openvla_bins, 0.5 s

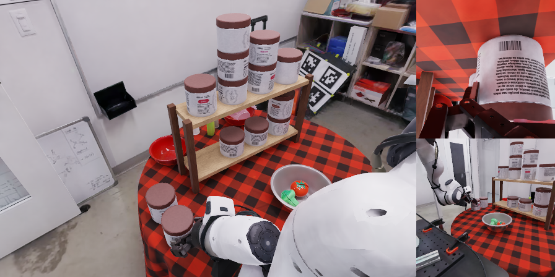R -67 267 716, -49 26 83, -67 49 -55, 88. Camera 720, -5 -78 -63

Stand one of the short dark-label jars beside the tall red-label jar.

154 79 105 128 144 141 255
